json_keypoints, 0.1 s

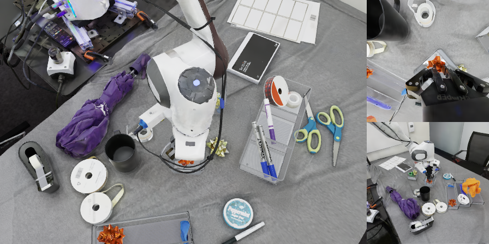R 627 -187 52, -4 -2 -100, 14 99 -3, 24. Camera 832 -431 847, -31 34 -89, 75 66 0
{"arm": {"points": [631.4, -184.8, 172.1, 623.5, -209.2, 52.8, 629.6, -165.6, 51.6]}}

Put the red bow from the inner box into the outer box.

{"arm": {"points": [632.5, -187.4, 170.9, 626.6, -229.4, 51.1, 637.7, -146.6, 50.7]}}
